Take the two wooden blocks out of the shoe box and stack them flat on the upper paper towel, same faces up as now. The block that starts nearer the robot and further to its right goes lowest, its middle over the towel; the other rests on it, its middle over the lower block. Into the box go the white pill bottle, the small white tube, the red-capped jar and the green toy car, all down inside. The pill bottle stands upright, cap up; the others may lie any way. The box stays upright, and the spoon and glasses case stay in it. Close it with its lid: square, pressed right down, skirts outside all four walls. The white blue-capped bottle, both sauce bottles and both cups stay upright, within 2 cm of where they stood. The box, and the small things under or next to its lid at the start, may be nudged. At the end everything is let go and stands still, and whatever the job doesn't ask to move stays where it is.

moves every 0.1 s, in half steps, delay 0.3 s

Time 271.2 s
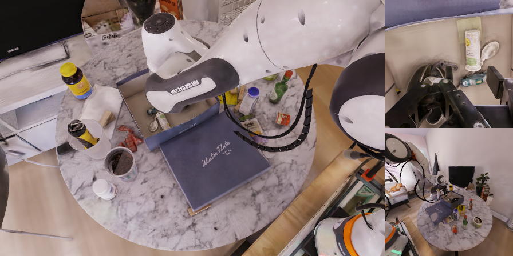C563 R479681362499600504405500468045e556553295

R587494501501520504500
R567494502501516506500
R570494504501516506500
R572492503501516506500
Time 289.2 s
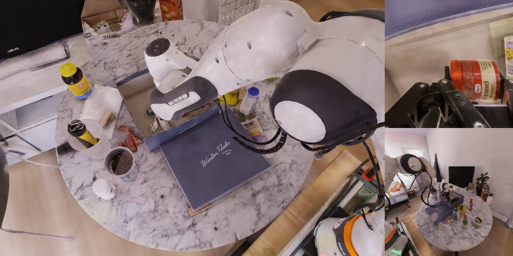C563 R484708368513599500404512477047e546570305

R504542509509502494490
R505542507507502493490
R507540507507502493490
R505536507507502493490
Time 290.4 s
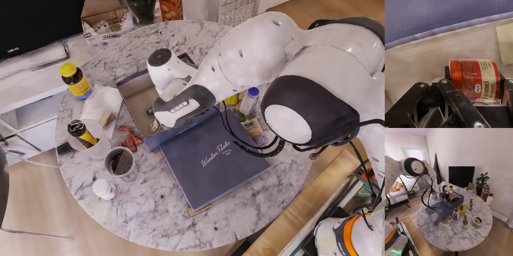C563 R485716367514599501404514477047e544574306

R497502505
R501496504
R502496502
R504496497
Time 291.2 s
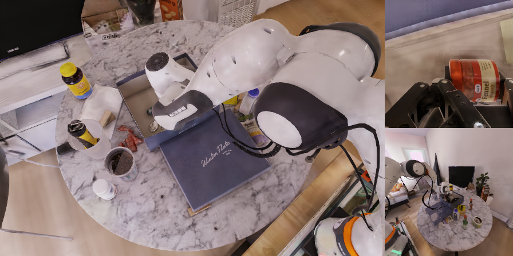C563 R485718369516599504404516479047e542577306

R503498495
R503498495
R503498495
R503498495
R503498495
R503498495
R503496495
R502496498
R502496498
R502496498
R502496498
R502496498500500500516
R500498498500500500516
R500498500500500500516
R500500500500500500509
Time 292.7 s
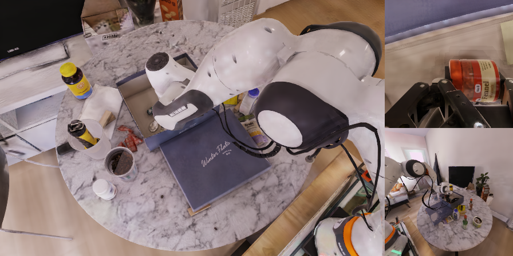C563 R485718368516599503404516479047e542577306

hold
hold
hold
hold
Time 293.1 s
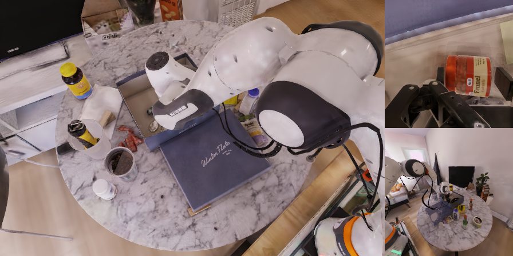C563 R485717368516599503404516479063e543576306

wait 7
R500486498
R501470496
R501454496
R501442494
R501430492
R502424487
R500402488
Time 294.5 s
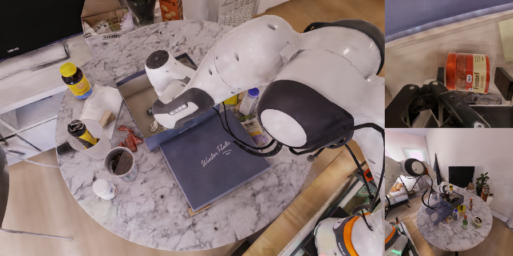C563 R485715369515599503404516479063e543574305

R500382488500502500500
R484364478503508504500
R467352465505512505500
R452384446505514505500
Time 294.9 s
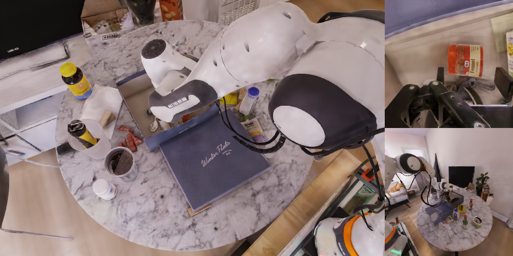C563 R484706369516599504404516479063e545569303

R441420429505516505500
R435456422505516503500
R452482437502514502500
R453496441502512502500
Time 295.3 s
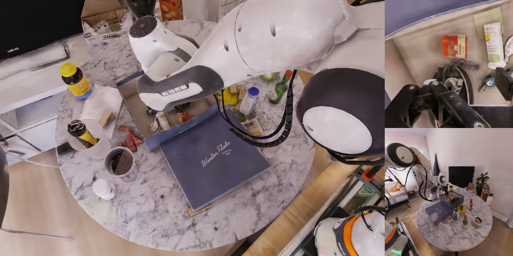C563 R479685366513599506403514482063e549559297

R449502442503512504500
R442504437503514504500
R450504448503512504500
R444504447505512503506
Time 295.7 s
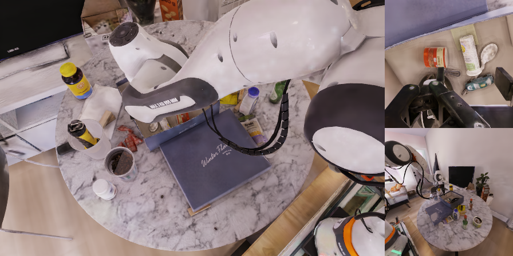C563 R470681356512599507402513486063e548557292

R439506446505512503506
R430508439505514505500
R441508456505512503500
R435510455505512503509
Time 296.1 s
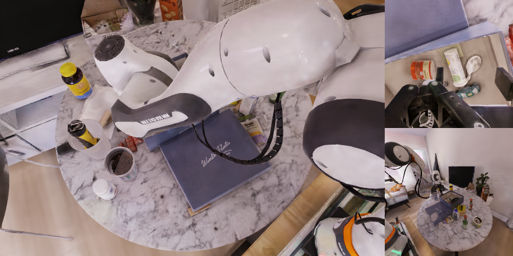C563 R463681347511599507401512489067e546557289

R431512455505512505509
R423512447507512505507
R436512459505510503500
R431512455507510503508
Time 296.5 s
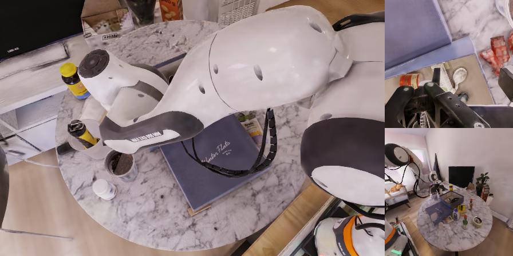C563 R456681337510599508401511493074e543557285

R429512456507512503508
R424512449507512503506
R436510461506510501500
R435510457506510501500
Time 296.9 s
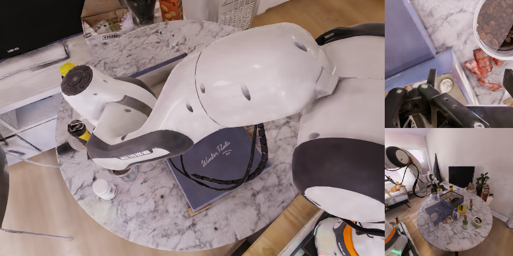C563 R449682329509599508400509496080e541559283

R431510455507510503500
R423512447507512503500
R436512459506510501500
R435514455506510501500
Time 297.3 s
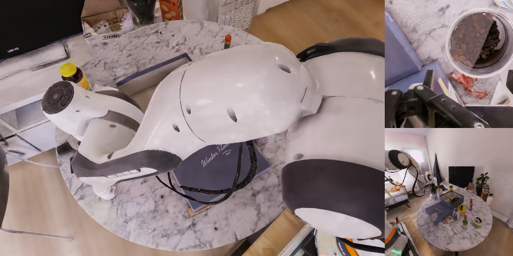C563 R440682320507599509400507499086e537562279

R435514455506510501500
R435514453506510501500
R439514456506510501500
R451518462507512503500
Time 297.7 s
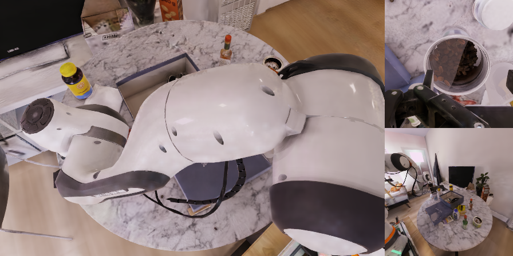C563 R433683312506599510400506502086e533565277

R462522470509512504500
R471524477509512504500
R474522482509512504500
R473520487507510507500
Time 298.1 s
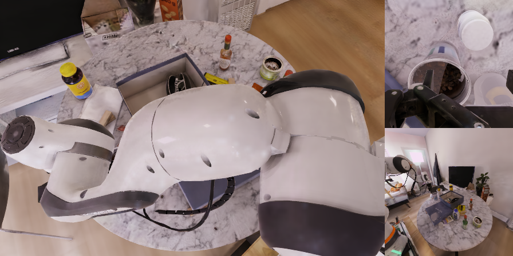C563 R426684304505599511400505505086e530569274

R472518491507510507500
R472518493507510507500
R474518492509510506500
R474518492509508506500
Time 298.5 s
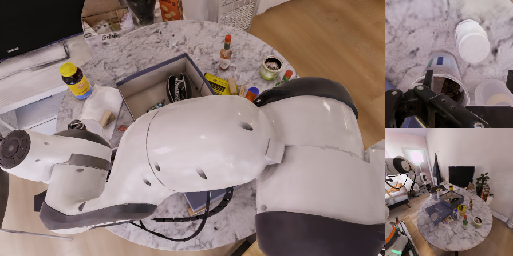C563 R425686299506599511401504509086e529570272

R475516498509506506500
R476514502507506507500
R479512508507504507500
R479510510507504505500
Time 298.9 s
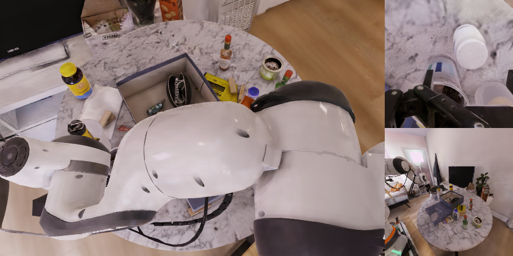C563 R424687297505599512401504512086e528570271

R481510507505504505500
R481510507505504505500
R483508505505502505500
R486506502
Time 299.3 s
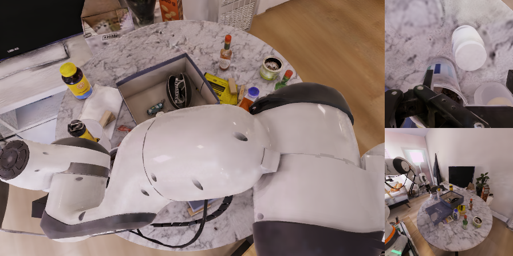C563 R424687297504599513401503513086e528571270

R492504501
R496500501
hold
hold
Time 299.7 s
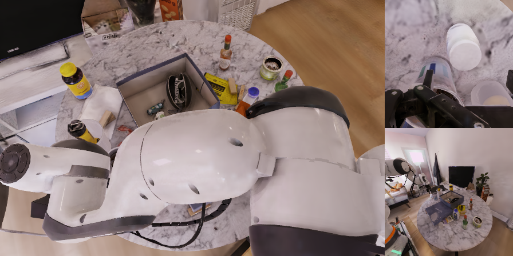C563 R422689298502599515401500514086e527572270

hold
hold
hold
hold
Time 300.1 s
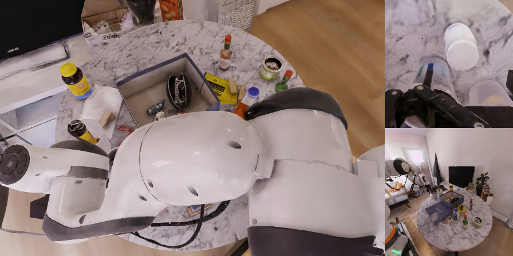C563 R421689298502599516401500514086e527573270

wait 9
R498528502
R495558505
R491572506
R487582506
R483576507
R481566507
R481554507
R485542507
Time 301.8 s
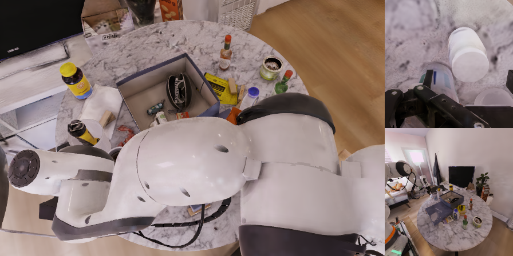C563 R423697298504599515401501514086e525576270

R487534506
R489526506
R491524506
R491522506
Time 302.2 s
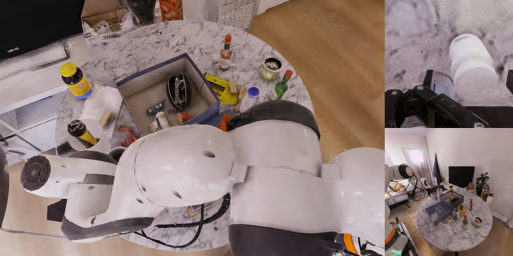C563 R423705298504599514401502514086e523581271

R493524505
R493522505
R493518505
R493512505
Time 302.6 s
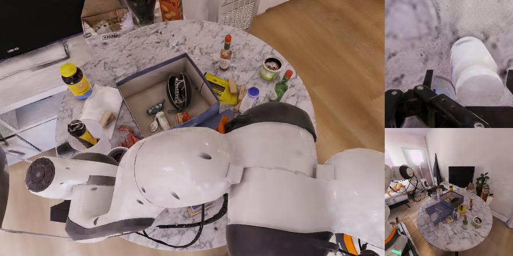C563 R423708298503599514401501513086e522582271

R491508506
R491504506
R491504506
R491504506
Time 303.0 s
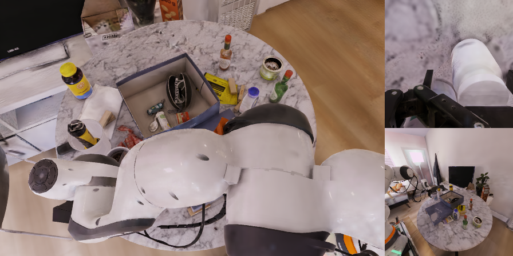C563 R423710298503599514401501513086e522583271

R492504503
R494504503
R494504501
R496502501
R496500499
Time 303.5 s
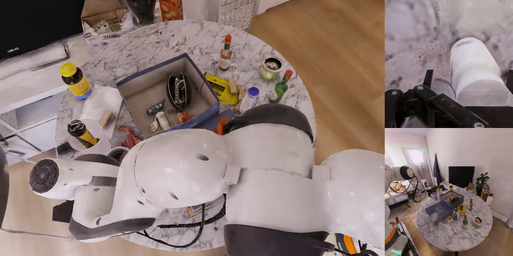C563 R423710298503599515401500514086e522584271

hold
hold
hold
hold
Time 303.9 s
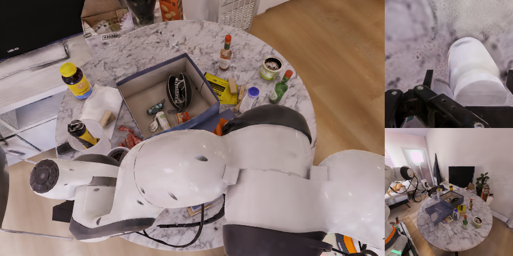C563 R422711298502599515401500514086e521584271

hold
hold
R502500502500500498460
R502500500500500498460
R502500500500500498460
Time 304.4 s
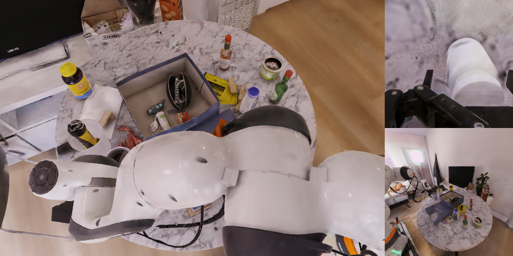C563 R422711298502599515401500514086e521584271

R502500500500500498460
R502500500500500498460
R504500499500500498460
R504500499500500498460
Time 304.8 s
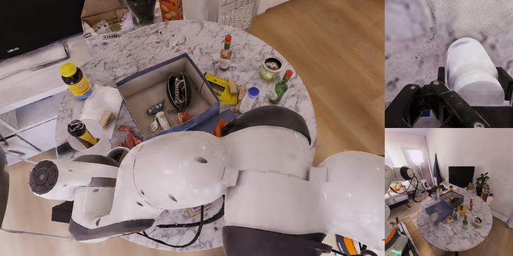C563 R422711298502599515401500514058e521584271

R504500499500500498460
hold
hold
hold
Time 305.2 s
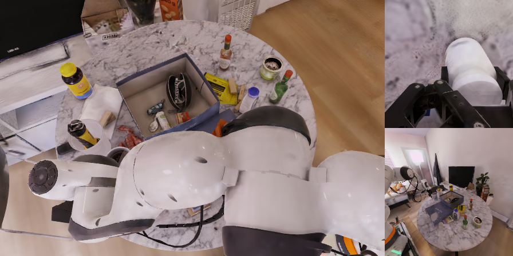C563 R422711298502599515401500514055e521585271

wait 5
R507472495
R513444494
R512402490
R512366490
R514338489
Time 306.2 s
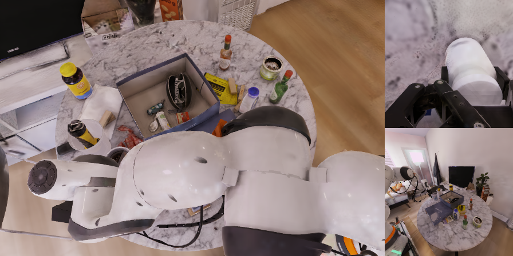C563 R422710298503599516401501514055e522584270

R516326489
R520322488496494499490
R522324488496488499490
R530342519494476499490
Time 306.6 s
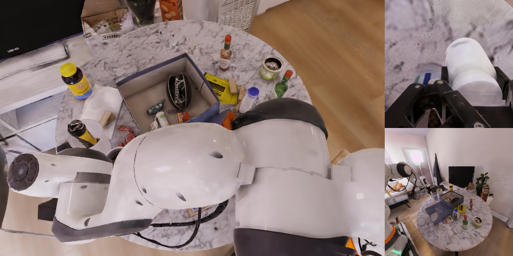C563 R421698298503599517401500515055e524578270

R537360548492466499490
R544412575492468499490
R546456589492472499490
R546490589492478501490
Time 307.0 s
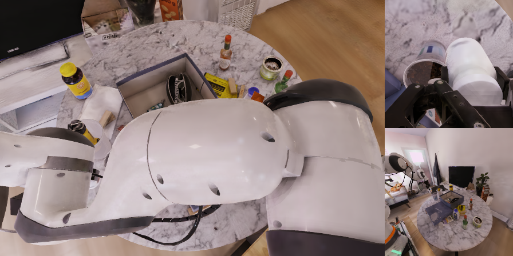C563 R420670300502598518400501509055e531566269

R535504561492482501490
R526508556494484503490
R520508557495482505490
R520510567495482507490
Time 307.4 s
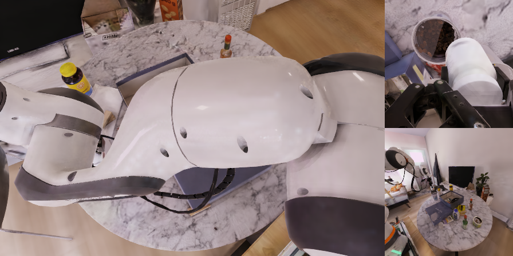C563 R426662314502599517400503497055e535561274

R515508558496484509490
R516512564496484509490
R516514566495484507490
R515516574495482507490
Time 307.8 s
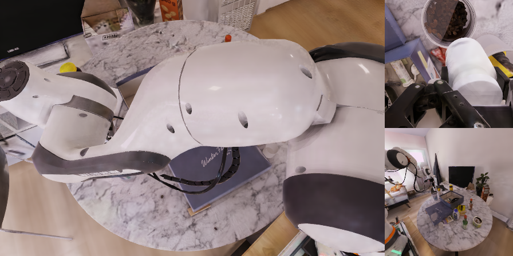C563 R429664323503599516401505491055e536561277

R511514559495484507490
R508514566496484509490
R506514570496484509490
R508514580496482509490
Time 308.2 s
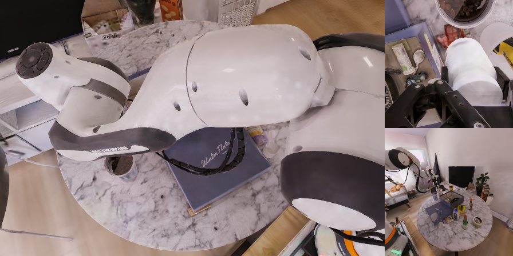C563 R434666336502599516401505484055e538562282

R502510567496486509490
R501510571496486509490
R499510573497484509490
R499512584497482509490
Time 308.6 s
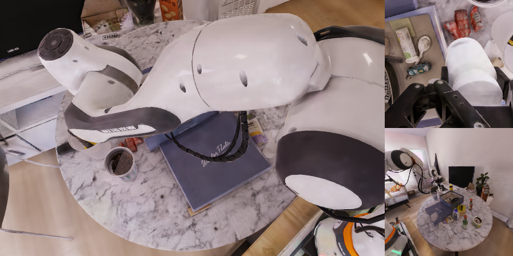C563 R438669346501599515403505477055e539563286

R496510570498486511490
R497512576498486511490
R498514580498484511490
R499514587497482509490
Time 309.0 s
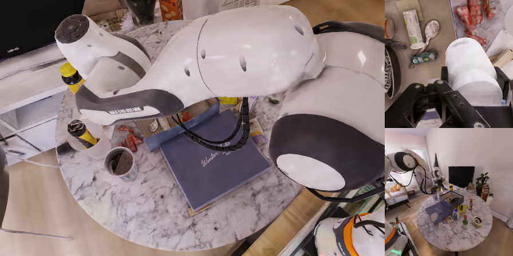C563 R441671357501599514404505471055e539566291

R495510574497484509490
R496512578497484509490
R496512580497484509490
R499512587497482509490
